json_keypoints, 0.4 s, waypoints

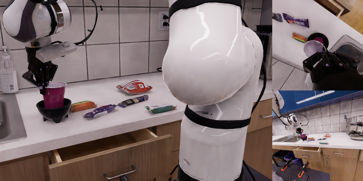R 599 203 306, 20 -5 -98, -51 85 -15, 5. Camera -309 310 568, 85 -44 -29, -46 -89 0
{"arm": {"points": [575.5, 209.5, 423.3, 605.4, 192.4, 307.7, 592.7, 213.6, 304.0]}}

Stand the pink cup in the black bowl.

{"arm": {"points": [573.7, 208.9, 421.5, 610.7, 178.3, 308.0, 582.0, 226.0, 299.7]}}
